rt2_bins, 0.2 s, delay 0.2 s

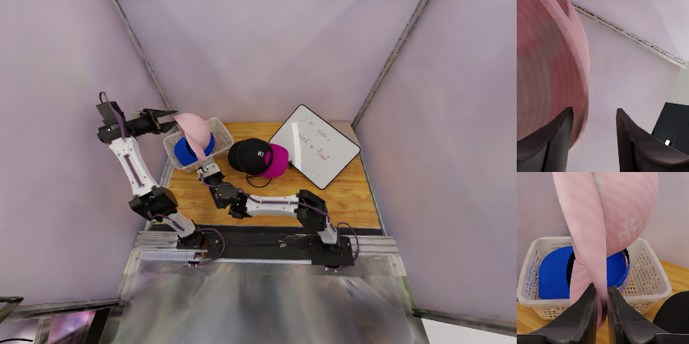R 241 225 329, 87 45 21, 45 -89 6, 6. L 363 336 449, 73 -63 -25, 42 13 90, 29. Camera -175 4 953, 51 3 -86, 2 -100 -2

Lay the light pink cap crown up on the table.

0 128 110 137 114 126 123 255 124 130 123 146 122 123 102
